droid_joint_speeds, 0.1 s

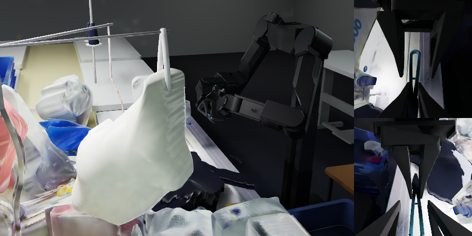R joints -20 24 28 -92 -5 62 6, 372 -24 157, 14 91 -39, 94 0 33, 40. L joints 30 -30 -50 100 22 -40 -36, 376 7 155, 25 -72 -65, -94 -2 -34, 12. Camera 1052 1840 859, -25 -91 -34, -96 27 0

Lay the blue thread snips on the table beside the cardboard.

[0.02, 0.00, 0.02, -0.01, 0.02, -0.03, 0.00, 0.60, 0.00, 0.03, -0.01, 0.01, 0.00, 0.02, -0.02, 1.00]
